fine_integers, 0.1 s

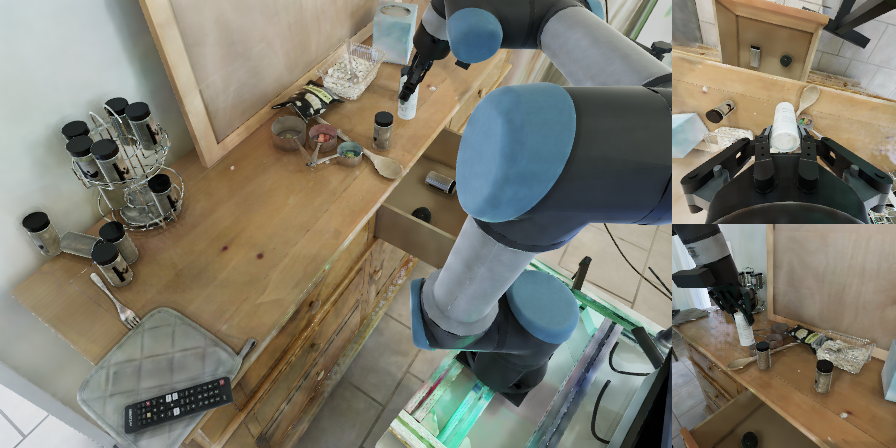R 449 -226 484, 30 2 -95, -35 93 -9, 38. Camera 3 480 1054, 42 -46 -78, -73 -68 0
44929,-22628,48403,-5240,27870,-487,3809

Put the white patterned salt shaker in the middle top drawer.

36580,-25861,47807,-4489,28008,-980,19
